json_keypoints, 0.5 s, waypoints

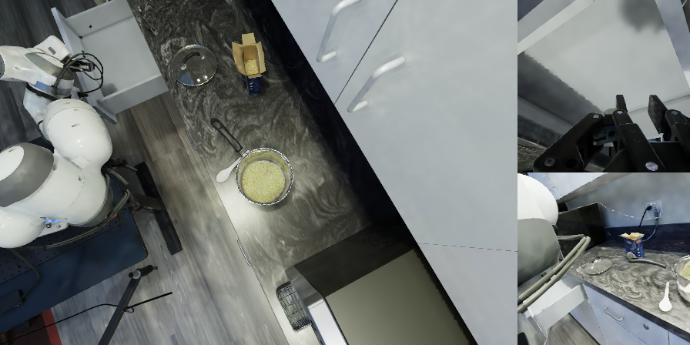R 310 395 20, 33 43 -84, -81 59 -2, 30. Camera 577 -409 897, 10 18 -98, 88 -48 0
{"arm": {"points": [270.7, 343.9, 121.1, 329.8, 380.5, 20.2, 289.6, 409.7, 19.4]}}

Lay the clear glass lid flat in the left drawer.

{"arm": {"points": [487.6, 294.8, 178.2, 525.3, 286.3, 59.4, 493.9, 348.4, 65.4]}}
